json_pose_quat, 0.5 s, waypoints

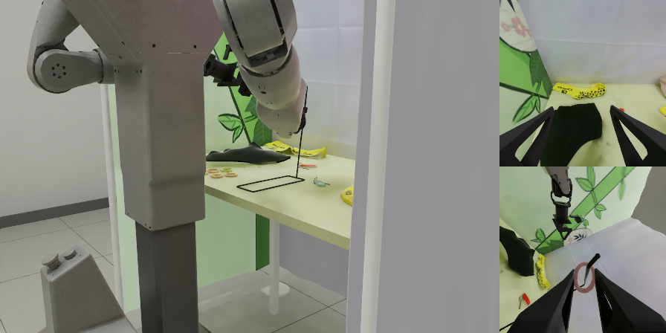R 295 -87 282, 46 83 33, 15 -44 89, 31. L 442 242 273, 92 -2 -39, 0 -100 4, 89. Camera -518 -1061 338, 59 78 -22, 80 -60 -1
{"right": {"position": [0.295, -0.087, 0.282], "rotation": [0.064, 0.240, 0.527, 0.813], "gripper": 0.031}, "left": {"position": [0.442, 0.242, 0.273], "rotation": [0.017, 0.833, 0.011, 0.553], "gripper": 0.089}}

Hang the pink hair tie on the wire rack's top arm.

{"right": {"position": [0.324, -0.084, 0.282], "rotation": [0.065, 0.237, 0.527, 0.814], "gripper": 0.032}, "left": {"position": [0.441, 0.243, 0.274]}}
